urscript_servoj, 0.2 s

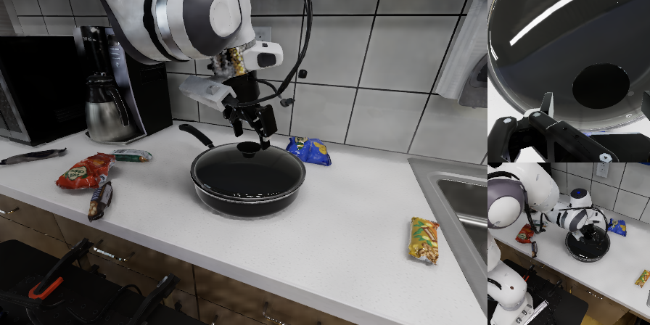R joints -6 3 -12 -146 -10 164 18, 502 -165 129, 25 -14 -96, 50 87 0, 88. Camera 15 -318 347, 83 30 -47, 34 -94 2
servoj([-0.1105, 0.0451, -0.2081, -2.5413, -0.1660, 2.8658, 0.3197])
rq_move(0)

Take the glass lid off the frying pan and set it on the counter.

servoj([-0.1004, 0.0838, -0.2176, -2.5589, -0.2203, 2.9219, 0.3905])
